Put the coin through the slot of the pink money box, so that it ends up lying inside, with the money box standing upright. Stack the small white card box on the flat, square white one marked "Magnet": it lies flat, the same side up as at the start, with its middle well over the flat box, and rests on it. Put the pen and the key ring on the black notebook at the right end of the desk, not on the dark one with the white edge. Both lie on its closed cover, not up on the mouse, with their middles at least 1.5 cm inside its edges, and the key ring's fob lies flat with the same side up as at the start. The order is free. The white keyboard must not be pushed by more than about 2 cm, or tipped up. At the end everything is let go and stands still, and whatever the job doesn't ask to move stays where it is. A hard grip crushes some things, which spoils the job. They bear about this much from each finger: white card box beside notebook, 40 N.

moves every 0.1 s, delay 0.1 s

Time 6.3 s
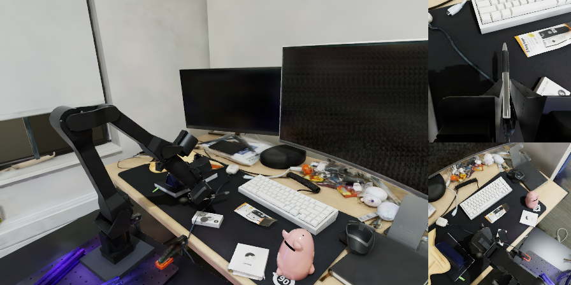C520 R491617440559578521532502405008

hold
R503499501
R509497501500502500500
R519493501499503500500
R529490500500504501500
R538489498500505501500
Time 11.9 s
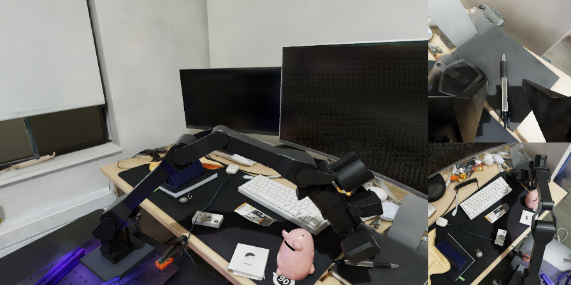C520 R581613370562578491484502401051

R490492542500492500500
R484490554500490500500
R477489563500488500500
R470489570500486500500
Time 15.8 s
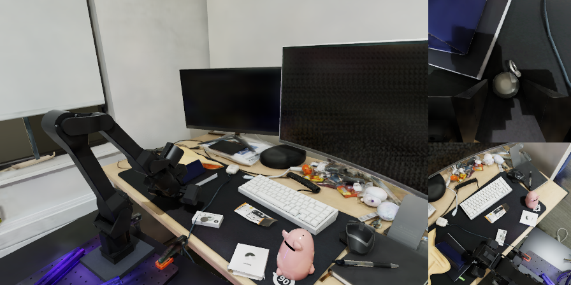C520 R468626451528579555588502452048

R500500500500500500491
R500500500500500500491
R501499500500500500495
R499500500500500500491
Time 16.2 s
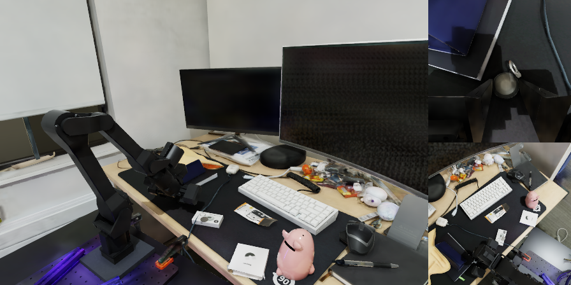C520 R468626451528579555588502452038

R500501500500500500495
R500500500500500500495
R500494500500500500491
R500488500500500500495
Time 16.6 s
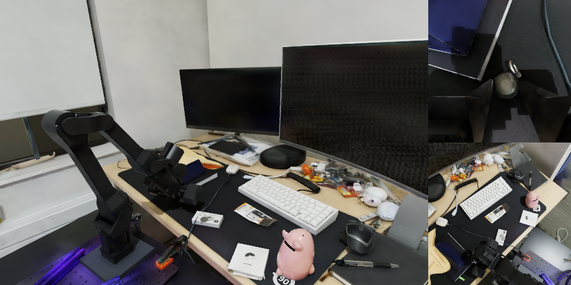C520 R468625451528579555588502452037

R500485500500500500495
R500485500500500500495
R500485500500500500506
R500485500
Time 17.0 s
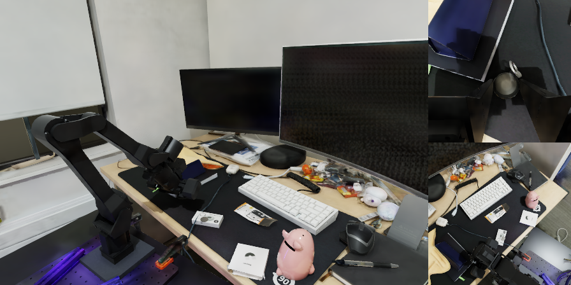C520 R468620451528579554588502452036

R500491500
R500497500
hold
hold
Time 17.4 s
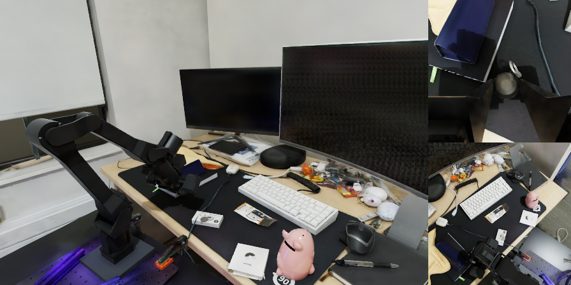C520 R467617451528579554588502452036

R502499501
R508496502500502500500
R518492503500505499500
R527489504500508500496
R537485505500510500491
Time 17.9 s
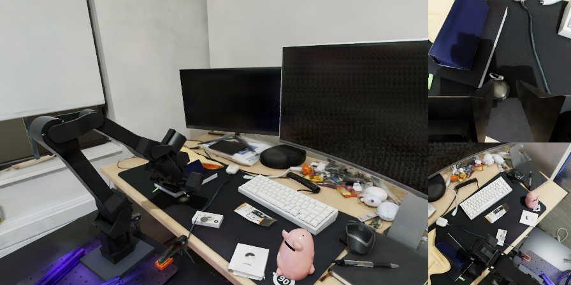C520 R474615452531579553585501447027

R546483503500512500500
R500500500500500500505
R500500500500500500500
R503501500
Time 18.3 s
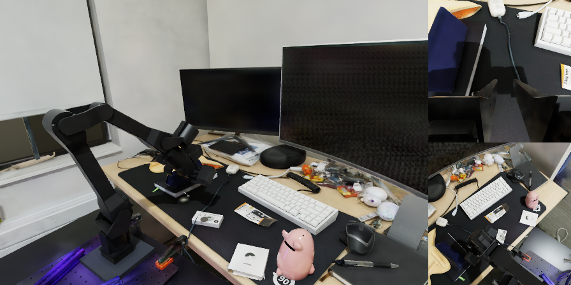C520 R479613452533580550582502443024

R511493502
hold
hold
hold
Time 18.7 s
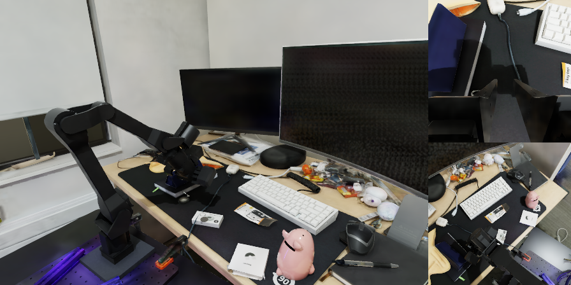C520 R483611453536579549580501440024

hold
R495503499500495500527
R489505499500490500527
R487506499500489500516
R488505499500490500500
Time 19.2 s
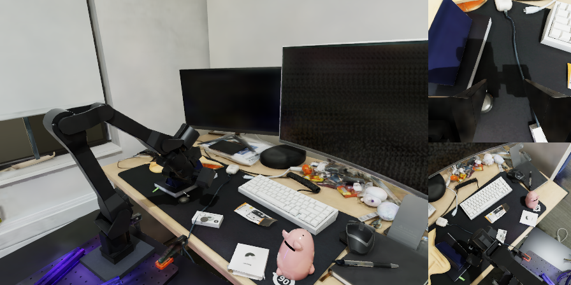C520 R479613452530579553586501449052

R490505499500491500500
R490505499500491500500
R491504500500492500500
R492503500500493499500
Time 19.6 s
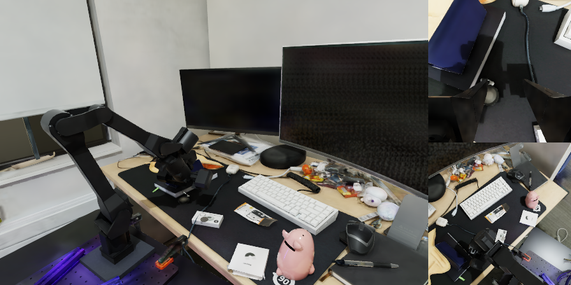C520 R476615452524579556591502459051

R493503499500494500500
R493503499500495500500
R494502500501495500500
R494503500500495500500
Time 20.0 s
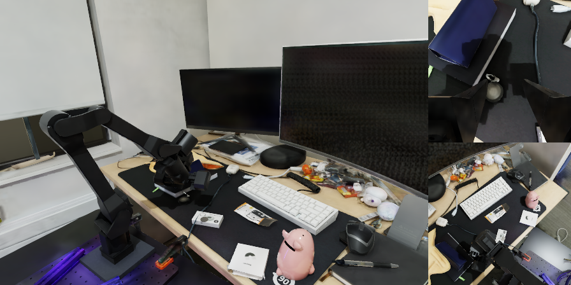C520 R473616452519579558594502466051

R495502500500495500500
R496502500500496500500
R496502499500497500500
R495503499500497500500
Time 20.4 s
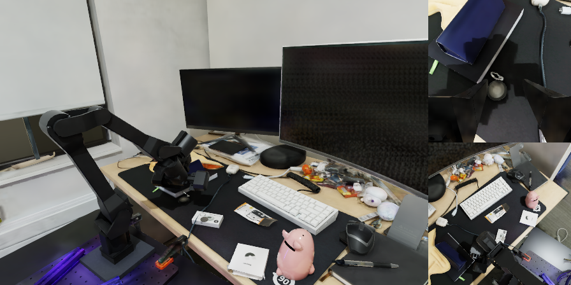C520 R471616452516579559596502471051

R495502499500496500500
R495502500500496500500
R496502500500496500500
R495502500500496500500
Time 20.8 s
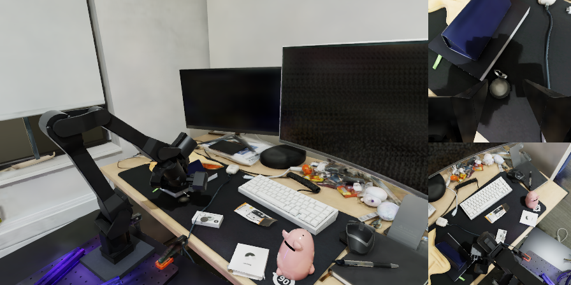C520 R470617452514579560597502476051

R495502499500496500500
R495503499500496500500
R496502500500496500500
R498501500
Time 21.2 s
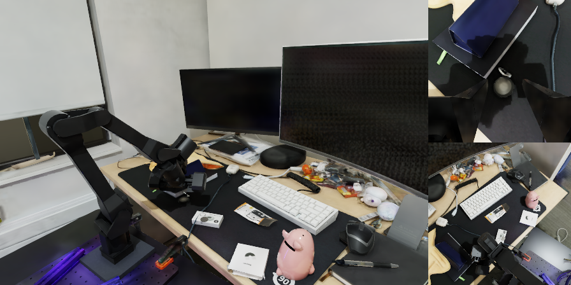C520 R468618451510579561598501482051

hold
hold
hold
R500500500497497499500
R500500500492489500500
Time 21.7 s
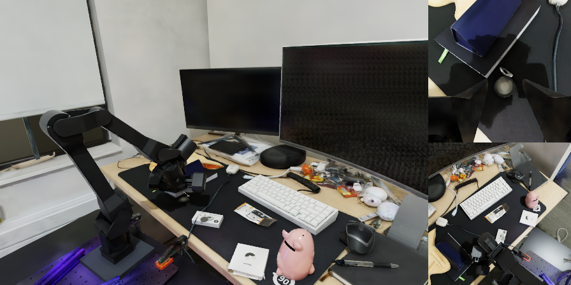C520 R468618451509580560599501483051

R499500500488482500500
R499500500489483500500
R499500500495491500500
hold
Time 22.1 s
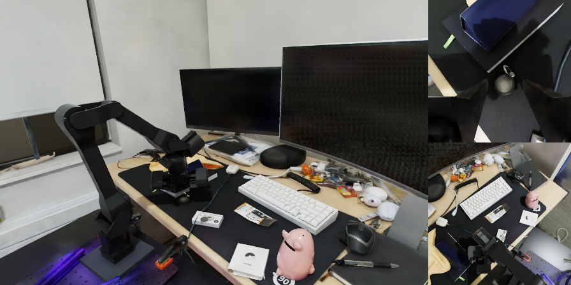C520 R468618451498587550600500503051

hold
hold
hold
R500509500
R500523501
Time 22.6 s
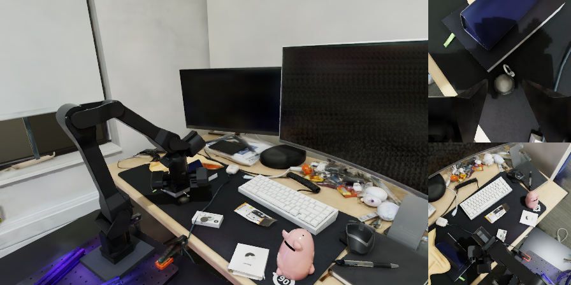C520 R468619451498587550600500503051

R499527501
R499515501
R500504500
hold
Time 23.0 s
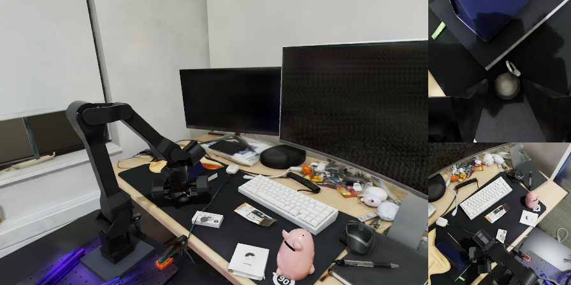C520 R467626452498586550600500503051

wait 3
R500500500500500500495
R499500500500500500495
R499500500500500500491
R500500500500500500491
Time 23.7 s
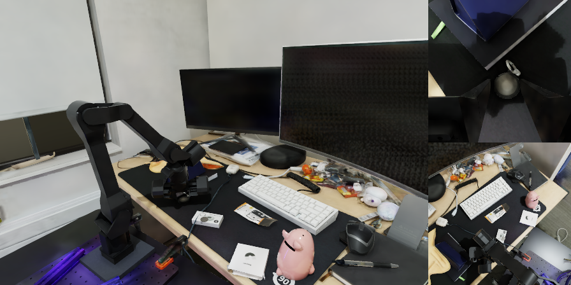C520 R467626451498587550600501503044

R500500500500500500495
R500500500500500500491
R500499501500500500495
R500500500500500500495
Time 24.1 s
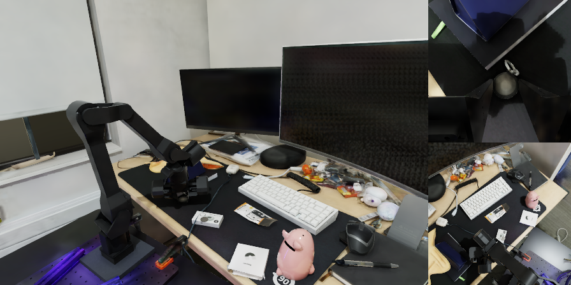C520 R467626451498587550600500503036

R500494500500500500491
R500488499500500500495
R501484501500500500495
R500485500500500500495
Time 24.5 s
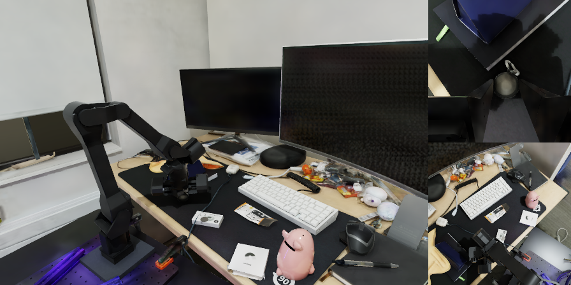C520 R468622451498587550600501503035

R500485500500500500505
R500485500
R500491500
R500497501
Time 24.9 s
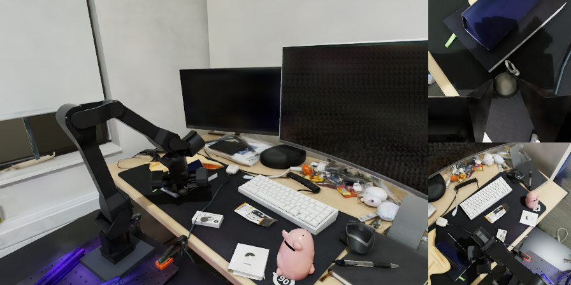C520 R467617451498587550600501503035

hold
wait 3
R503499500
R511497501500504500500
R523494503500508500500
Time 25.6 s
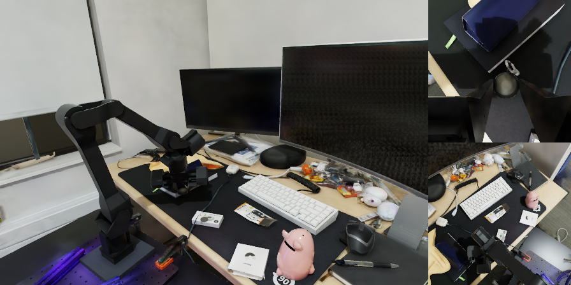C520 R469617452499587550600501502035

R535491504500512500500
R547489502500516499500
R557488499499520499500
R565488494499522499500
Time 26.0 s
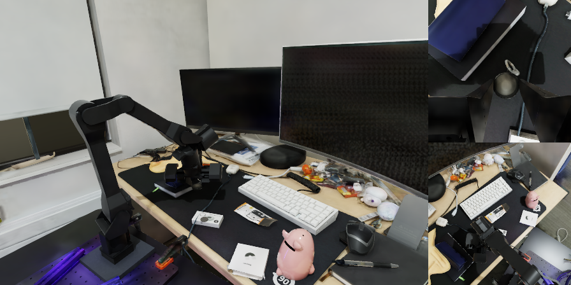C520 R487613453510587549598500480035

R573487489500525499500
R579489481500527499500
R584490473501529499500
R586491463501530499500
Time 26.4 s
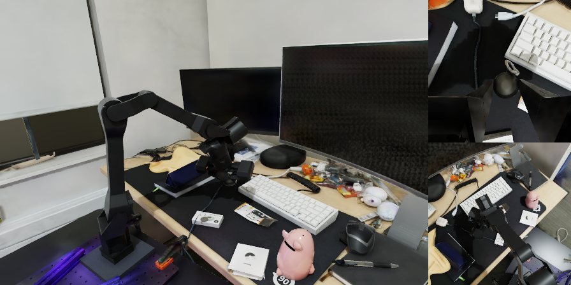C520 R518608446528587541584498446035

R586493452501531499500
R584496443501531498500
R579499433501532498500
R572500426502532498500
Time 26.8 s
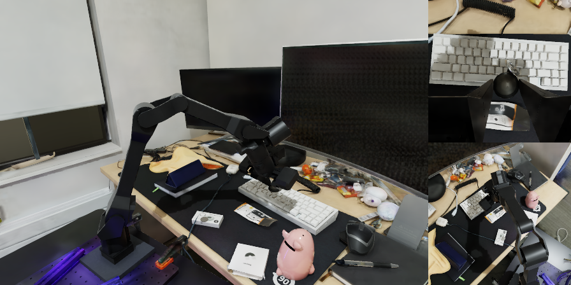C520 R551607425545585527554498416035

R564502420502531497500
R555505418502529497500
R545507417502528497500
R536507418501526497500
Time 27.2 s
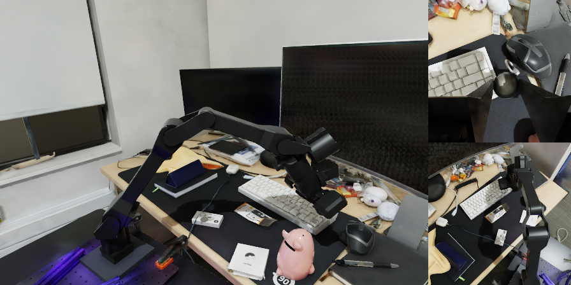C520 R574609392555583508515499401035

R527508422501524497500
R519508430501521497500
R512507439501518497500
R508506452501514498500
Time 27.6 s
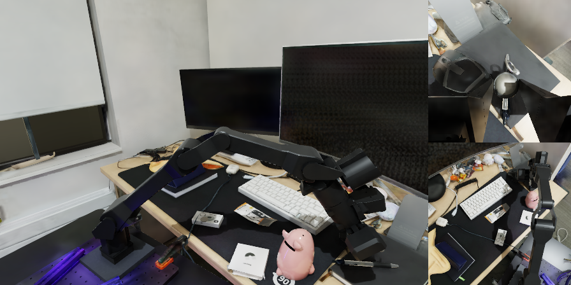C520 R583612364558581491484501401035

R505505465501510499500
R502502479501506499500
R501501493
hold
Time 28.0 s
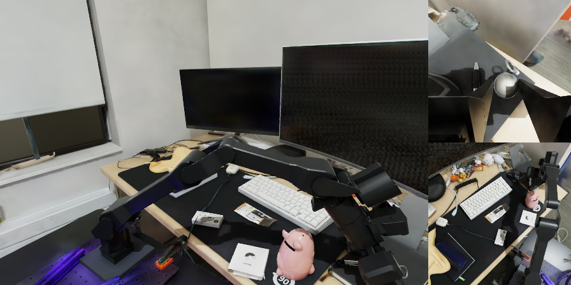C520 R584614354558580486475502403035

hold
hold
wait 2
R500509500500500501500
R500523499500501503500
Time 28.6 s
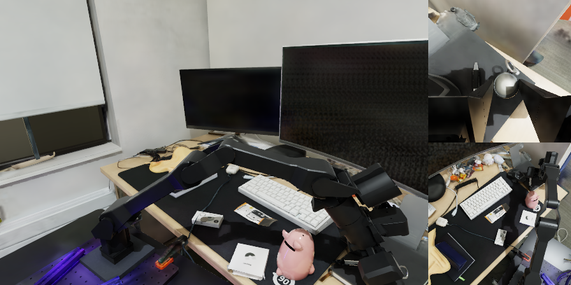C520 R584614354558580486475502403035

R499528499501501504500
R500516500
R500503500
R501498500
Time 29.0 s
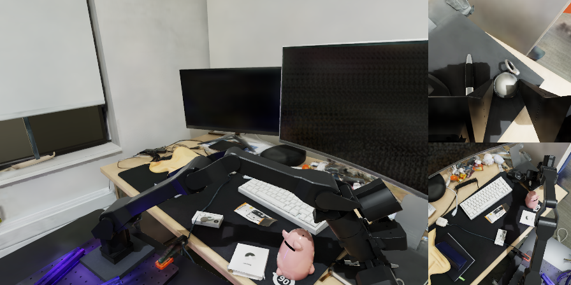C520 R584622354555582486474501403035

hold
hold
R500500500500499500514
R500500500500499500514
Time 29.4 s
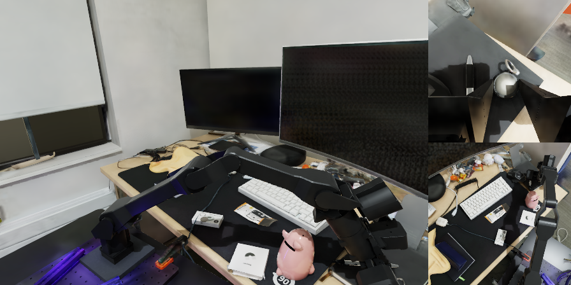C520 R584622354555582486474501403039

R500499501500500500509
hold
R500494500
R500488500499500498500
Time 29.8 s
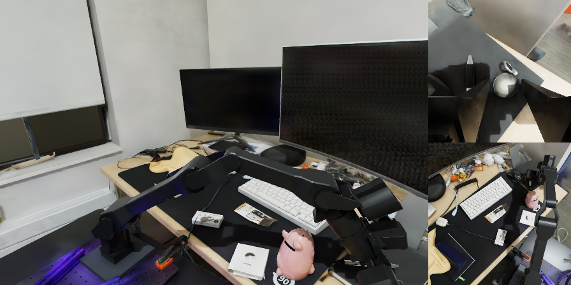C520 R584621354555582487474502403048

R500488500
R499489500
R499486500500500498500
R499488500
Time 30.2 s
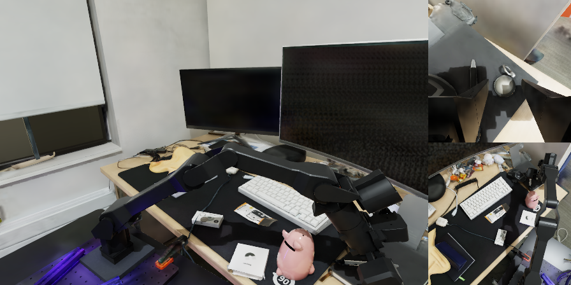C520 R584616354557581486474501403048

R500494499
hold
hold
hold
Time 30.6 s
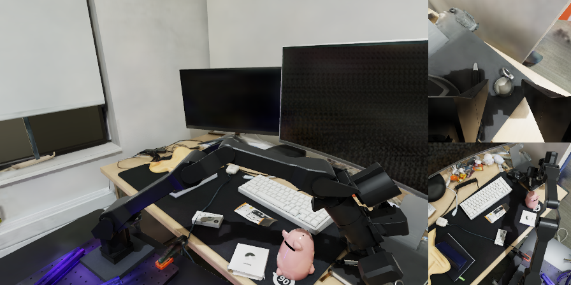C520 R584614354558580486474501403048

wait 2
R500500502
R499498506500499500500
R497493510500498499500
R495488516500497499500
R493485521500496499500
